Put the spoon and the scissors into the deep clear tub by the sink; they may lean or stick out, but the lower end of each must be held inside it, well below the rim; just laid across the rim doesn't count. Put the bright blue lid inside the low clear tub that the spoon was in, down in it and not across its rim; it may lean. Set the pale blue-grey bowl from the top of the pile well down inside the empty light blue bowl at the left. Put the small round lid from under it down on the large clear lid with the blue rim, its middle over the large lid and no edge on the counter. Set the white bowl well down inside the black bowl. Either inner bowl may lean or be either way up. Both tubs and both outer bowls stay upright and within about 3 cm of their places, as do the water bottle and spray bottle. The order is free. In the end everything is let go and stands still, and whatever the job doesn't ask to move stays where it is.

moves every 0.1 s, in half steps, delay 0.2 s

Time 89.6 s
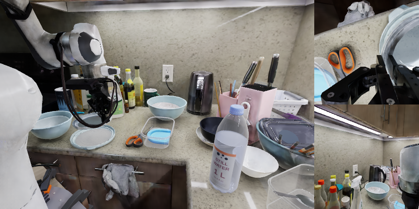C521 R447574398510599495410511542012e426435311

R486506501
R492504501
R496502500
hold
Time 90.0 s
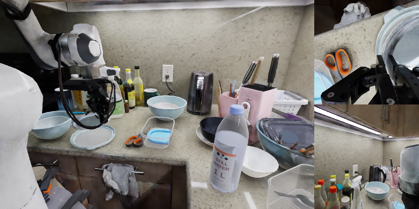C521 R445574399508600496410509543012e426435311

hold
hold
hold
R502516502
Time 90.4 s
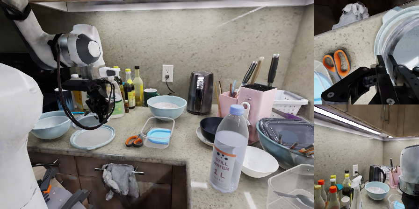C521 R444575399507600496410508543012e426435312

R500532504498500500490
R498552506496500500490
R498562506
R501558508494500500490
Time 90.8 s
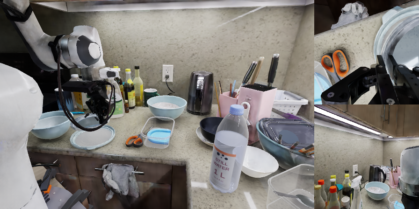C521 R444577399507600496410508543012e426435313

R505552508
R509542509
R511534511
R513526513500504494490
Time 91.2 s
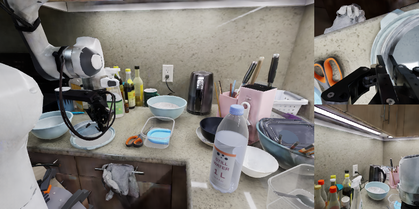C521 R442585398504600494409506542012e429436321

R513520513500504494490
R513518513500504494490
R513518511500504496490
R513520511
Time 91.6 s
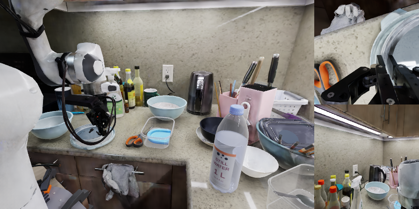C521 R442589398505600494409507541012e430437326

R515516511
R515510511498504494490
R513506511500504494490
R513502511500504494490
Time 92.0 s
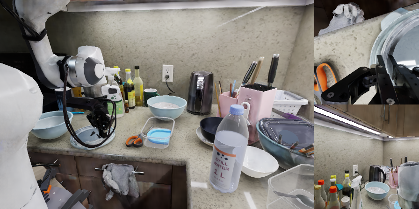C521 R442592398504600494409507542012e431438328

R513500511
R513500509
R510500507
R506500504
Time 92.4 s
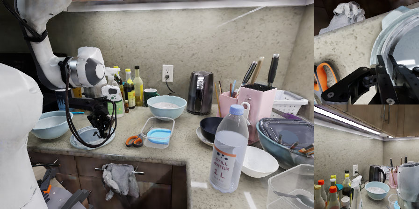C521 R443592399506600494410508542012e432438329

hold
hold
hold
R496500498
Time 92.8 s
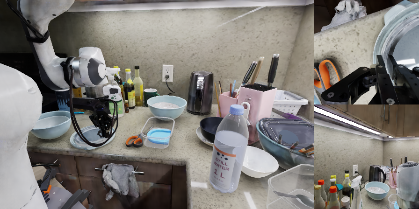C521 R444592400507600494410509543012e432439330

hold
hold
hold
hold
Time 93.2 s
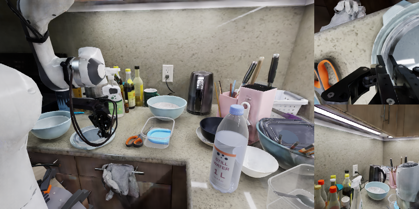C521 R444592400507600494410509543012e432439330

hold
hold
hold
R500498500500500500514
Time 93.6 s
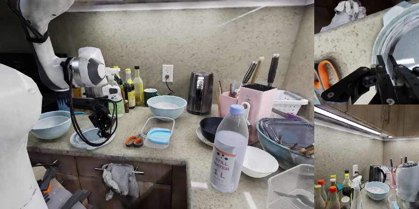C521 R444592400507600494410509543012e432439330

R500498500500500500510
R500498500500500500510
hold
hold
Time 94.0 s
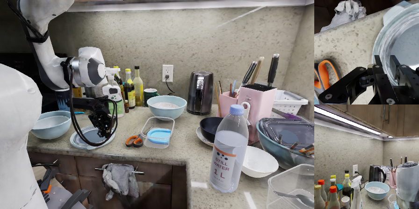C521 R444592400507600493410509543020e432439330

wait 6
R500480500
R498462500
R498442502
R498428502
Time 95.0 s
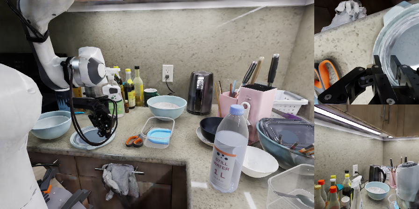C521 R444592400507599493410510543021e432438329

R512426501504496504500
R526428500507492508500
R548446501507490510500
R568462500509490509500
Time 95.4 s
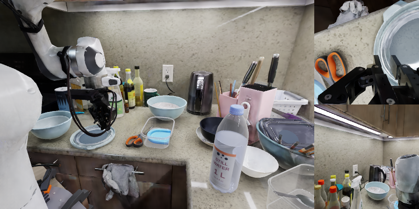C521 R445583401508599493411510544021e429437322

R576490499509490509500
R572508499507490510500
R558518502507492510500
R547522511508492507500
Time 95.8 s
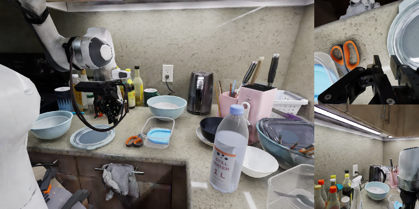C521 R455577400506600496409507540021e429436317

R531522514508494507500
R525524516508494505500
R523524517508496505500
R523522517508496505500
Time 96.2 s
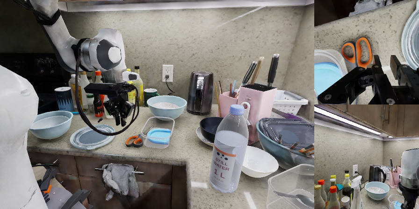C521 R462578399503600497408504538021e431436318

R523522517506496506500
R523522517506496504500
R523522517506496504500
R523522515508496503500
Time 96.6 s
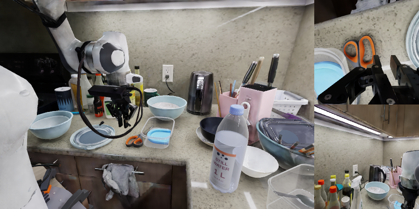C521 R464580400502600498407503537021e433436320

R517518513508496503500
R513514513506498504500
R509512513506498504500
R509510513506498502500
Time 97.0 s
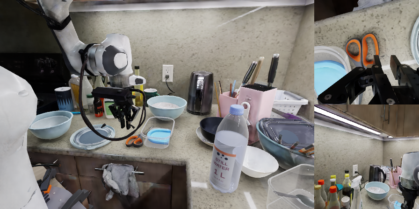C521 R466582400502600499407502537021e434437322

R509510511506498502500
R509510511506498502500
R507508510
R502506506
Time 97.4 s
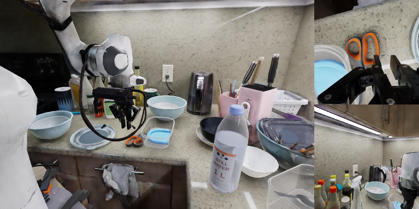C521 R467582401501600500407501536021e434437323

R500504504
R498500504
R496498502
R496498502
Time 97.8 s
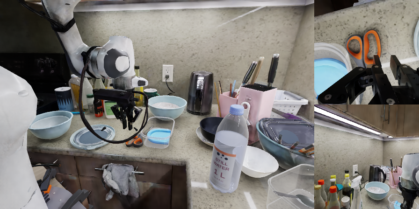C521 R468583401501600501407500536021e435437324

R496498500
hold
hold
hold
hold
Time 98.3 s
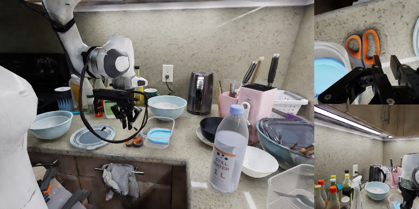C521 R467583402501600501407500536021e435437324

R500504498
R500510498
R498516498
R498522498
R498526498
R498528498
R500526498
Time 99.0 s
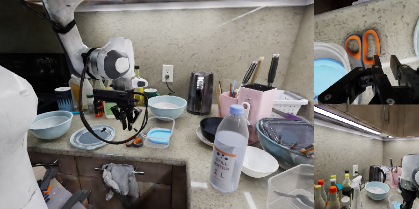C521 R467585402501600501407500536021e436438325

R500526498
R500524500
R500524500
R500526500
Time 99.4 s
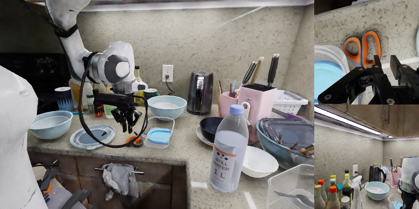C521 R467588402500600501407500536021e437439328

R500526500
R500526500
R500526500
R500524502
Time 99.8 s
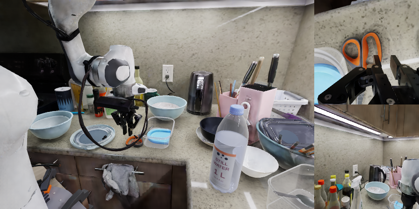C521 R467591402500600501407500536021e438439330

R500522502
R500522502
R500522502
R500524504
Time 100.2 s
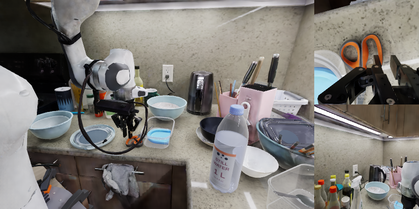C521 R467594401500600501407500536021e439441333

R500524504
R500522504
R502516504
R502510504
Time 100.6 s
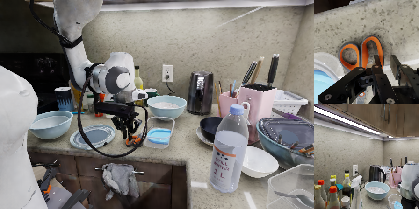C521 R467596401500600502407500536021e440442335

R502506504
R500504504
R500504502
R500504502
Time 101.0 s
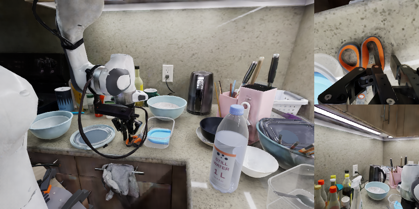C521 R467598402500600501407500536021e441442337

hold
hold
hold
hold
hold
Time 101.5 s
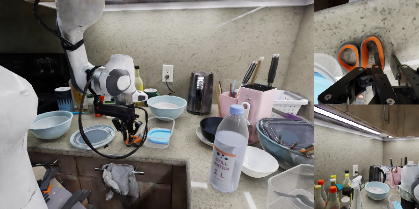C521 R467598402500600501407500536021e441443337

hold
R500498500500498500478
R500498500500498500478
R500498500500498500481
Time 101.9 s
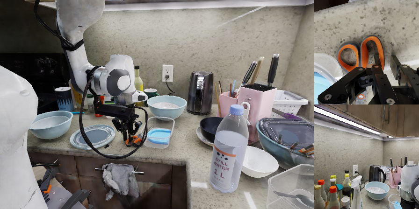C521 R467598402501600501407500536020e441443337

R500500498500498500491
R500500498500498500491
R500500498500498500491
hold
